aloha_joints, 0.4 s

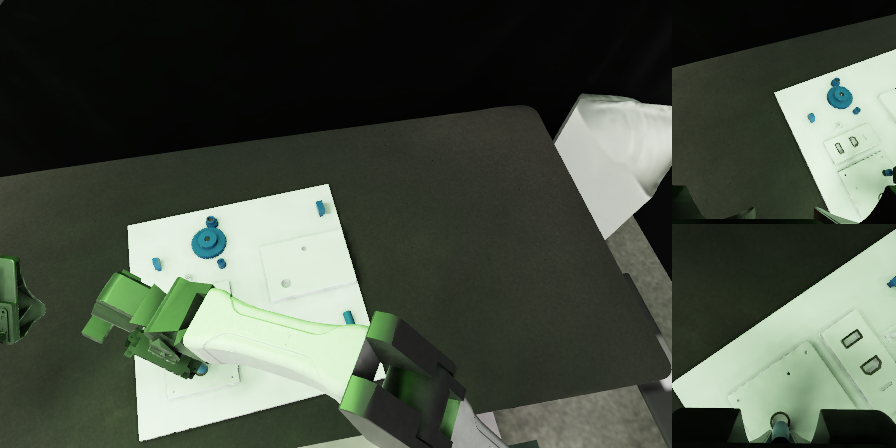R joints 58 129 111 -49 0 0, 266 166 62, 22 33 -92, 84 -54 0, 13. L joints 28 84 80 -54 32 38, 327 350 208, 64 -25 -72, -34 -94 2, 51. Camera 14 -4 827, 50 -9 -86, -19 -98 0
[0.492, 1.466, 1.400, -0.945, 0.556, 0.671, 0.69, 1.009, 2.253, 1.934, -0.847, 0.008, 0.000, 0.18]

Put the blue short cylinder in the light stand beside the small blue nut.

[0.492, 1.466, 1.400, -0.945, 0.556, 0.671, 0.68, 1.007, 2.252, 1.923, -0.836, 0.002, 0.000, 0.00]
